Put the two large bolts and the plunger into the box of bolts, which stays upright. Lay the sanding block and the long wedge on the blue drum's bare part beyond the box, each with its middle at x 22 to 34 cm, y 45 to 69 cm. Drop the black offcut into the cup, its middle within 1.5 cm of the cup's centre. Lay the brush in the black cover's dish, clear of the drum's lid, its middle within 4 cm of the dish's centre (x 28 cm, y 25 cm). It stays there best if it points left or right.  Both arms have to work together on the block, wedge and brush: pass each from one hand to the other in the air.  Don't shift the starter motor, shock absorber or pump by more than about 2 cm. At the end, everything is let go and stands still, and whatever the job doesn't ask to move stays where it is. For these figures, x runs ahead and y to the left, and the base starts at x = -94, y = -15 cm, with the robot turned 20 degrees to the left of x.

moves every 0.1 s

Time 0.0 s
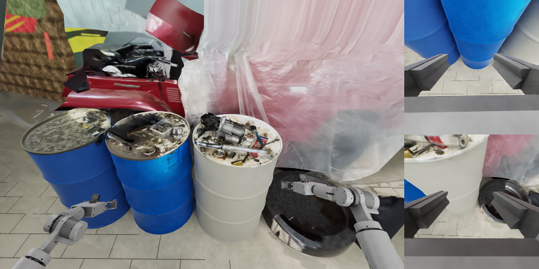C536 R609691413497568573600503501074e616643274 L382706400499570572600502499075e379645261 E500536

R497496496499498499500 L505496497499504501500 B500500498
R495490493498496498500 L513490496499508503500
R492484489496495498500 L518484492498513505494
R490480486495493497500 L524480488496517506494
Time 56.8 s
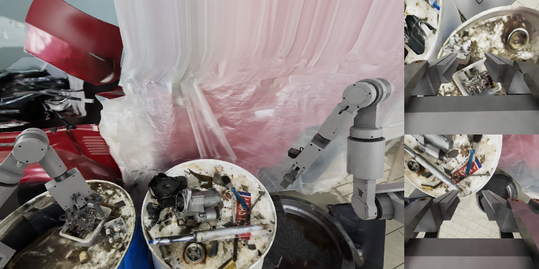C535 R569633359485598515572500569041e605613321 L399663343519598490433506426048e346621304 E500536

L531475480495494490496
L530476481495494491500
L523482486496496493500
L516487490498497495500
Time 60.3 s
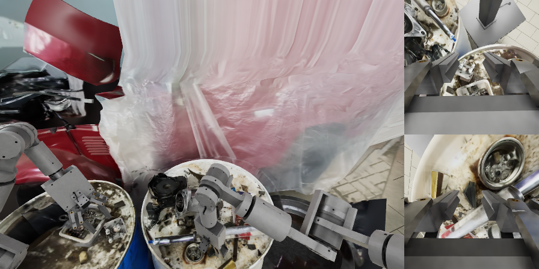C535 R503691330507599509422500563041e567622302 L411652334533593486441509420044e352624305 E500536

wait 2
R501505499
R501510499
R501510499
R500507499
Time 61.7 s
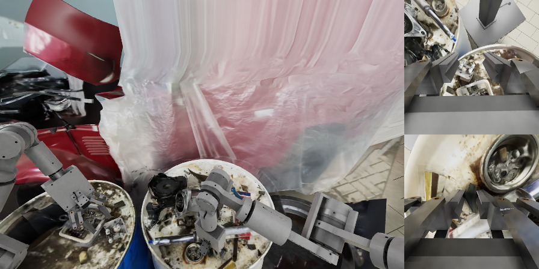C535 R504695329507599509422500563023e567624301 L411652334533593486441509420044e352624305 E500536

R500500500500500500478
R500500500500500500478
R500498495
R500495490
R500492489
R500491489
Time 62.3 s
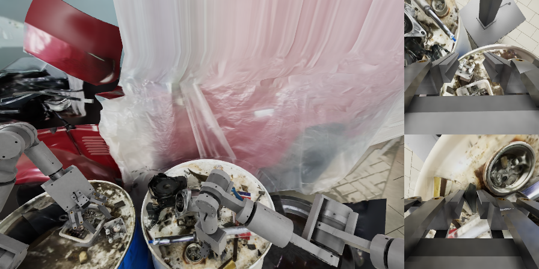C535 R504694327507599509422500563023e567624300 L411652334533593486441509420044e352624305 E500536

R500485493500497500490
R501479498500495500490
R504485499500489500490e507495512
R506491500500484500490e512497513
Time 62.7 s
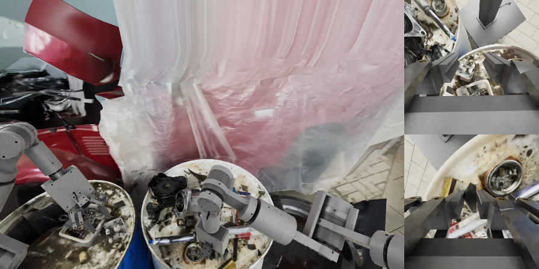C535 R505687324506599510415500552023e569623303 L411652334533593486441509420044e352624305 E500536

R508493500500483500490
R508493499500482500490
R508494499500482500490
R508494500500482500490
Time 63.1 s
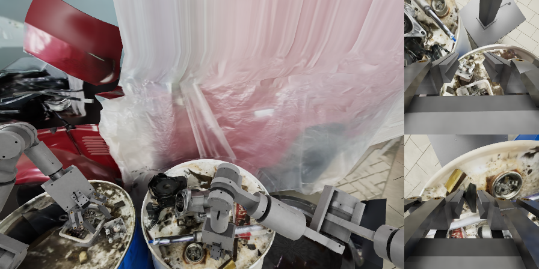C535 R507684323503599511405500530023e574623306 L411652334533593486441509420044e352624305 E500536

R508493500500482500490
R508493500500482500490
R508494500500482500490
R507494499500482500490e511502502
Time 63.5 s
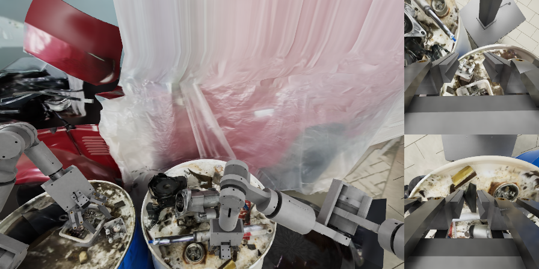C535 R511680323499599512400499497023e581622311 L411652334533593486441509420044e352624305 E500536

R508494499500482500490e510503501
R508493499500483500490
R508493499500483500490
R507494500500482500490
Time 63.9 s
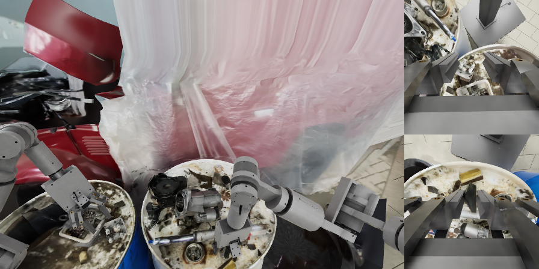C535 R514678322496599511405499470023e586621312 L411652334533593486441509420044e352624305 E500536

R508494500500482500490
R508493499500482500490e511502501
R507493499500482500490e509503499
R507494499500483500490
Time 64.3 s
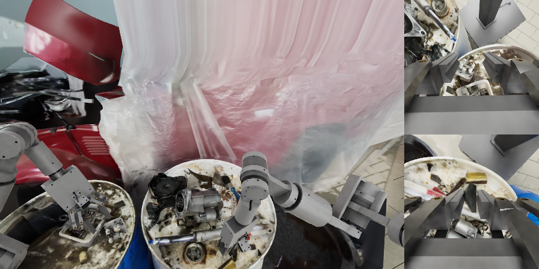C535 R517674322493599510417499444023e590620315 L411652334533593486441509420044e352624305 E500536

R508494499500483500490
R508494500500483500490
R506495500500487500490
R504496500500491500490e505501500
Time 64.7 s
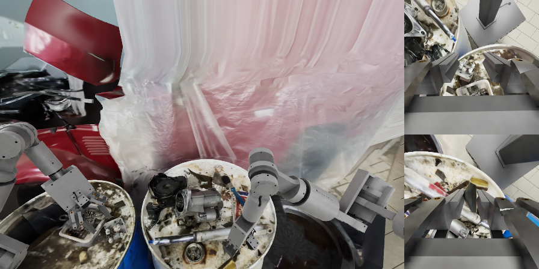C535 R520672322491599508430499428023e595618317 L411652334533593486441509420044e352624305 E500536

R501498500500495500490e502503497
hold
hold
hold
L512502501499500499500e507501503
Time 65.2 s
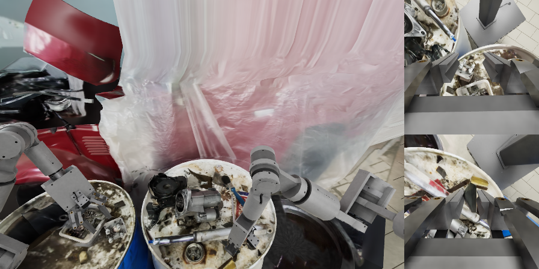C535 R520671322490599508434499425023e595619317 L412652334533593486441509419044e354624306 E500536

L543507506496499496500e524503510
L582513509492497493500e544505516
L613516508491496493500e563503521
L630516502491496495500e575499521
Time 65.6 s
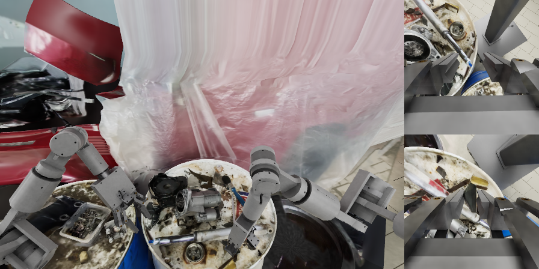C535 R520671322490599508434499425023e595619317 L450658336542588476446503416044e374625311 E500536

L634515494493497497500e581493518
L627514488497498498500e579488512
L609512484499499500500e570485506
L582509484501500501500e555485502
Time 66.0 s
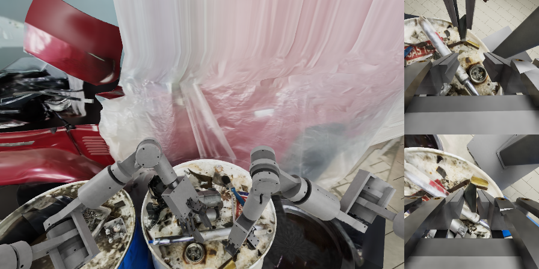C535 R520671322490599508434499425023e595619317 L496664331544586473450498414044e403621315 E500536

L548504490e532490500
L518501496e512497499
L502500500
hold
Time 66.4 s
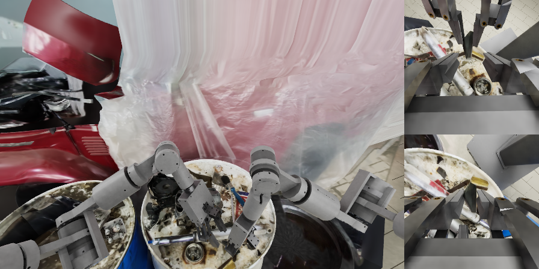C535 R520671322490599508434499425023e594618317 L509665327544586474449500414044e411618315 E500536

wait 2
R496494498500503501490
R493487497500505501490
R492486499
R493487502
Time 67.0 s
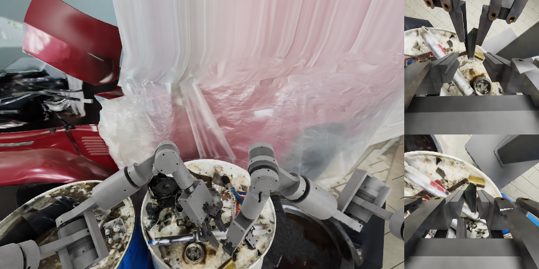C535 R518667321490599508431499428023e591618317 L509665327543586474449500414044e411618315 E500536

R494488503
R494489503e487499498
R496494502e491502496
hold
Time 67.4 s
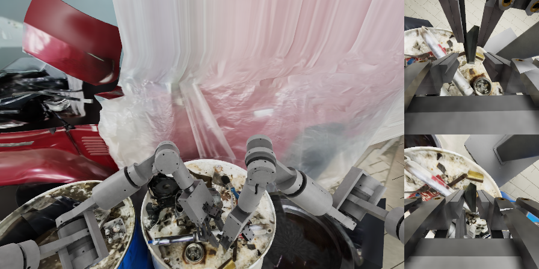C535 R516663323489599508431499428022e587616318 L509665327543586474449500414044e411618315 E500536

hold
hold
L500501500500499500460
L500501500500499500460
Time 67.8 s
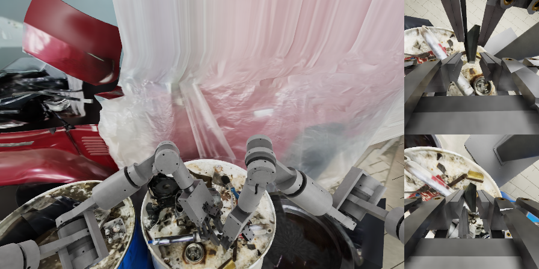C535 R516663323489599508431499428022e587616318 L509665328543586474450499414024e411618315 E500536

L500500500500500500470
L500500500500500500483
L500501500500500500483
L500500500500500500483
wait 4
R500500500500500500516
R500500500500500500516
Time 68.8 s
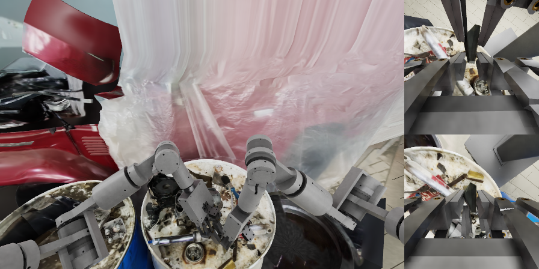C535 R516663323489599508431499428027e587616318 L509665328543586474450499414018e411618315 E500536

R500500500501500500515
R500500500500500500506
hold
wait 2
R504488497
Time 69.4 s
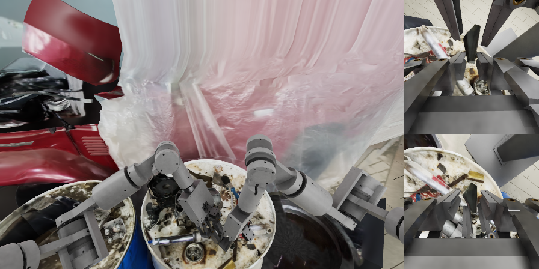C535 R517662323490599508431499428036e587616318 L509665328543586474450499414018e411618315 E500536

R508476493
R511477492
R513481491
R508490495e497502498
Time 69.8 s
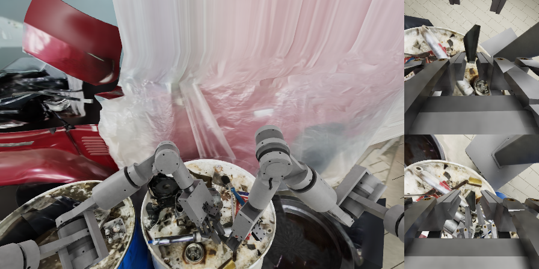C535 R521654319490599508431499428036e586614319 L509665328543586474450499414018e411618315 E500536

R501498499e497503497
hold
hold
hold
L492495500499495502490
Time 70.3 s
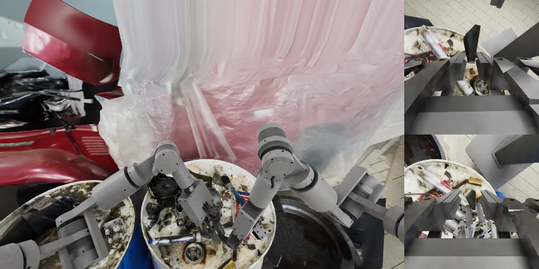C535 R521653319490599508431499428036e585615319 L508665328543586475451499413018e410618315 E500536

L485490501498491503490
L478485502498487505490
L472482501498484506490e480497509
L471481502498485506490e479495511
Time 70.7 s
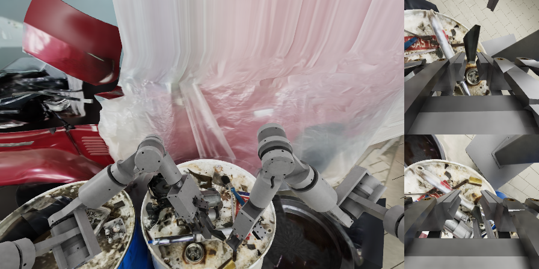C535 R521653319490599508431499428036e585615319 L498658329541589481472492404018e405618317 E500536

L470481503498485506490
L471481502498484506490
L471481501497484506490
L471480501497484506490e491493509
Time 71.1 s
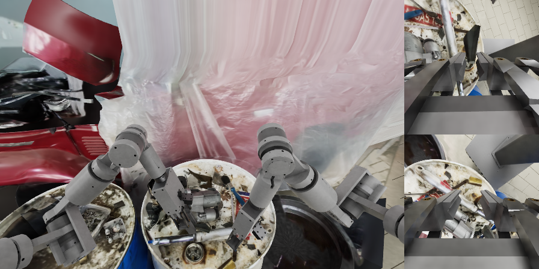C535 R521653319490599508431499428036e585615319 L485650329536592486498486401018e402617319 E500536

L471480501498484506490e491491511
L471480502498484506490
L471480502497484506490
L471480502497484506490
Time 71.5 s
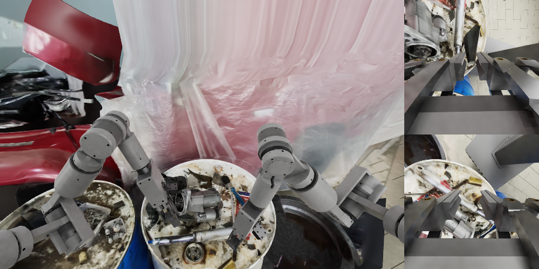C535 R521653319490599508431499428036e585615319 L472641331530595491525483405018e400613323 E500536

L471480502498484506490
L472481501498485506490
L473481501497486506490e493484514
L480485501498489504490e488483515
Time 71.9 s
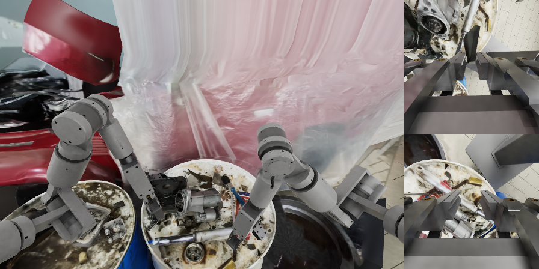C535 R521653319490599508431499428036e585615319 L461633331524597493548482414018e399609327 E500536

L485490502499492503490
L492495501500496502490
Le496497503
Le496498502
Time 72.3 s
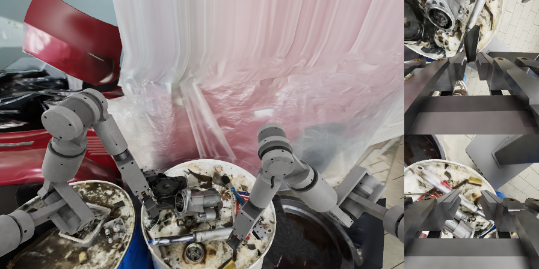C535 R521653319490599508431499428036e585615319 L458631332521598494553483417018e397606330 E500536

hold
hold
hold
L500502501499498500490e499500500
L500505506498493501490e498501500
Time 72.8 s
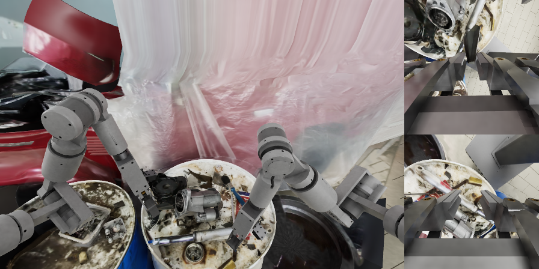C535 R521653319490599508431499428036e585615319 L458631332521597494555483418018e397606330 E500536

L500509513497486502490e497500500
L498513520496479503490e495500501
L495518527495473505490e493500501
L492524533495469506490e492500501
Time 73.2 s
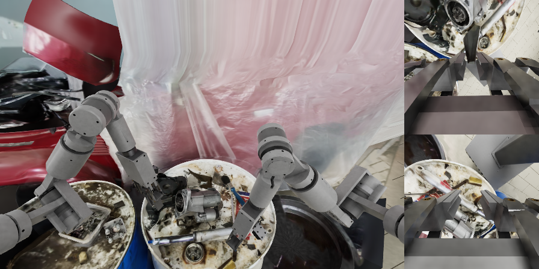C535 R521653319490599508431499428036e585615319 L457637342518598495581482444018e395606330 E500536

L487528538496465507490e491501500
L480532543496460508490e490501500
L472536546498458510490e489501500
L463539548500457511490e488500500
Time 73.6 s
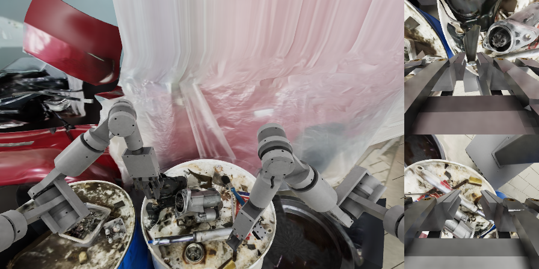C535 R521653319490599508431499428036e585615318 L448652362506600498600494504018e390606330 E500536

L454540547502457512490e487501499
L444540546504457513490e488501499
L437539543506458514490e488501499
L431535539507460514490e489500499
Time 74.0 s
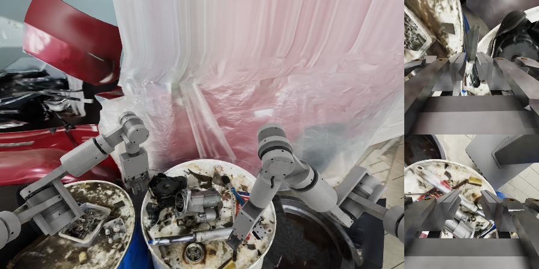C535 R521653319490599508431499428036e585615318 L423669382486599503575509565018e385606330 E500536

L427530534508463514490e489500499
L426525528510467514490e489500499
L428520522510471514490e490500499
L433515517509475513490e493499500
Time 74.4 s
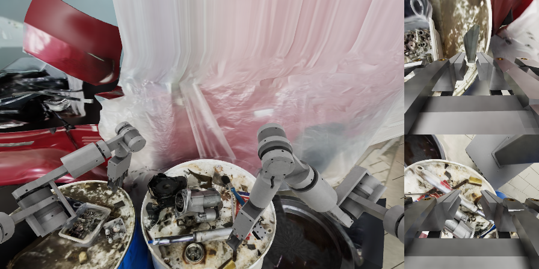C535 R521653319490599508431499428036e585615318 L396679393467594504537509593018e381606330 E500536

L441510513509479512490e494499500
L452506509508484510490e495500500
L465503506505489507490e496500500
L480501503503494504490e498500500
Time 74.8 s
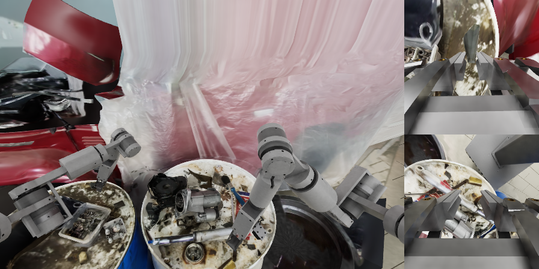C535 R521653319490599508431499428036e585615318 L374682398451587504510501600018e379606330 E500536

L493500502e498501500
hold
hold
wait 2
L499506499
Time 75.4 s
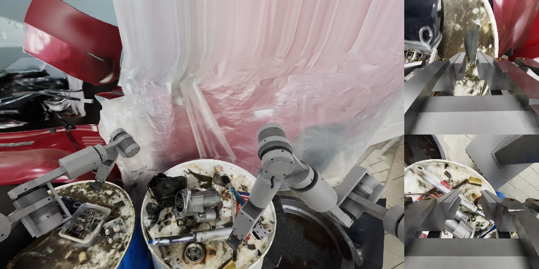C535 R521653319490599508431499428036e585615318 L373682398451587504509500600018e379606330 E500536

L498511499
L498513499
L499513499
L499513499
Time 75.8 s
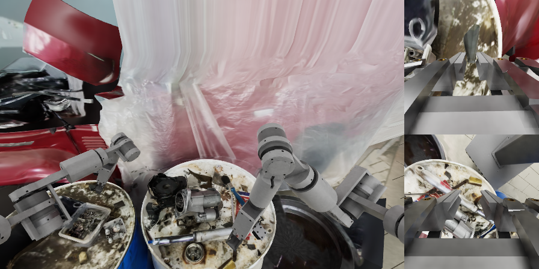C535 R521653319490599508431499428036e585615318 L372687398451587505509500600018e379607329 E500536

L499512499
L499512499500500499490
L499512500
L500510500
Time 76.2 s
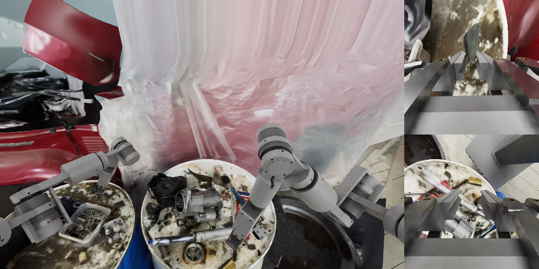C535 R521653319490599508431499428036e585615318 L372692398451587505509500600018e380609328 E500536

L501507500
L500505500
L500504500
L500503500
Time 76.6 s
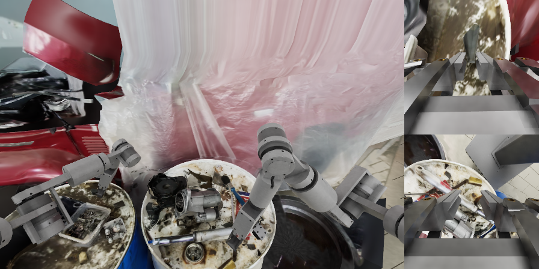C535 R521653319490599508431499428036e585615319 L372694398451587505509500600018e381609328 E500536

hold
L501501500500500500516
L500501500500500500516
L500501501500500500514
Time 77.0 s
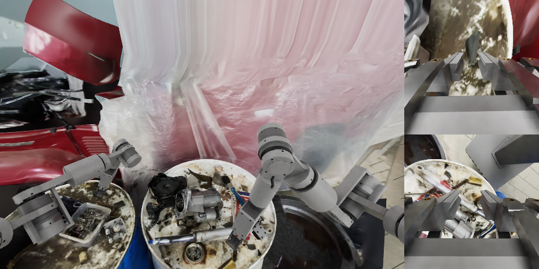C535 R521653319490599508431499428036e585615319 L372694397451587504509500600029e381609328 E500536

L500500500500500500506
L500500500
L501502501
L501500500
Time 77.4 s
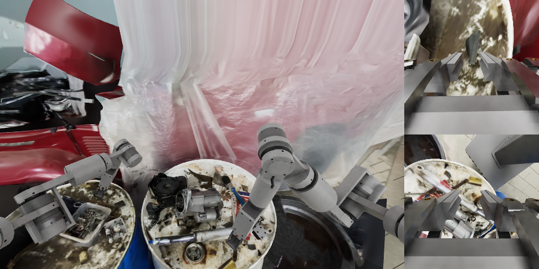C535 R521653319490599508431499428036e585615318 L373694397451587504509501600031e382609328 E500536

L501499500
hold
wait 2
L500489500
L500478500
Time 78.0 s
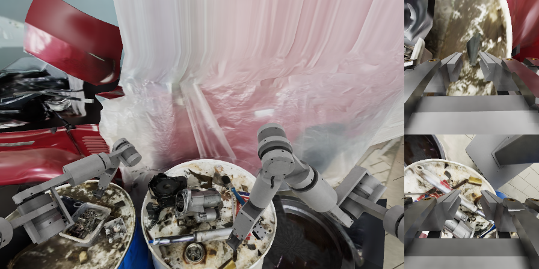C535 R521653319490599508431499428036e585615318 L372691397450587504509501600031e380609328 E500536

L505470495500502496505
L511466489499503492505
L515465484498504490512
L518464482498504489510
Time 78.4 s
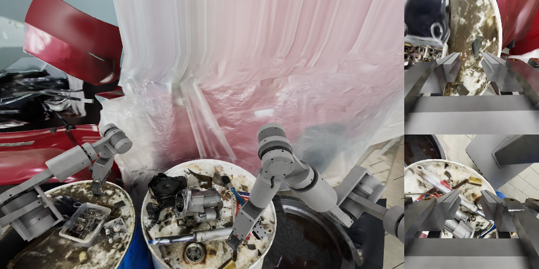C535 R521653319490599508431499428036e585615319 L378676392462592504513501599040e371608328 E500536

L517465482498504489514
L517466483498505489509
L513474487498503492509
L509482491499502494505
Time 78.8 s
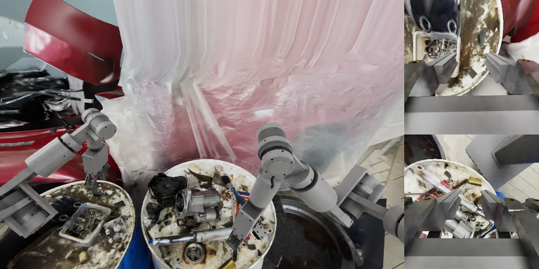C535 R521653319490599508431499428036e585615319 L383664386474597503518502598051e365607327 E500536

L505491496500501497500
L501498499
hold
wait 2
R499500501500502500500e499500499
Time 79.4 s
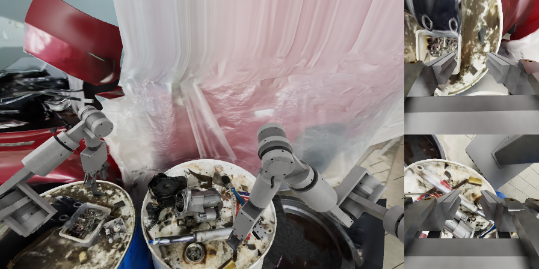C535 R521653319490599508430499428036e585615318 L384662385477597503519502598053e365607327 E500536

R497502502499507501500e498502497
R494504502497513502500e497505494
R492505504495520503500e496508491
R490507505494525503500e495509489
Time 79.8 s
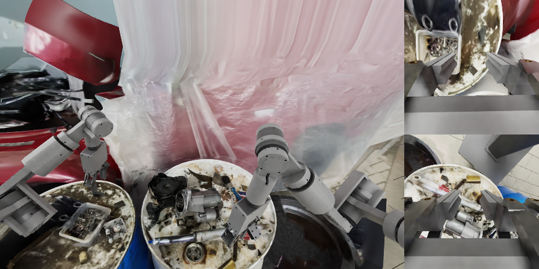C535 R519655321489599506415493447036e584617315 L384662385477597503519502598053e365607327 E500536

R490510505493529503500e493510487
R491513505492533502500e493512485
R492516506490536501500e492512483
R493518505489537501500e492513482
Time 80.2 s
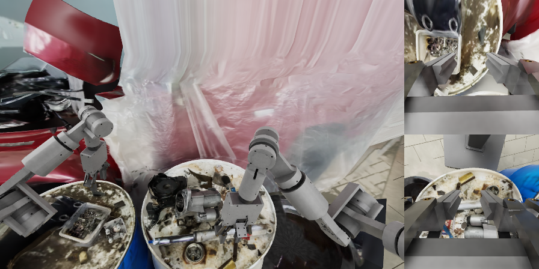C535 R515660323487599500401487491036e581621310 L384662385477597503519502598053e365607327 E500536

R496521503489538499500e493513481
R499523501489537497500e493512481
R500525499489536497500e493511481
R502526498490535496500e494511481
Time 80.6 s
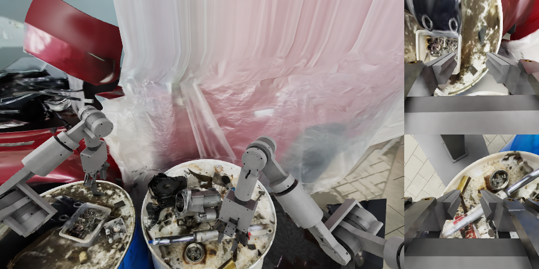C535 R514669324487599491413493549036e578626302 L384662385477597503519502598053e365607327 E500536

R505525495490532494500e493509482
R506524493490528494500e494507484
R505522493492524494500e495506486
R505518493493519495500e496505489
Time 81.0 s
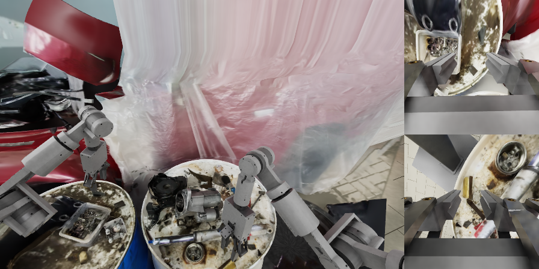C535 R517680321489598481445510583036e575630295 L384662385477597503519502598053e365607327 E500536

R504513494495514496500e497504492
R502508496497508497500e498502495
R500503499e499501498
hold
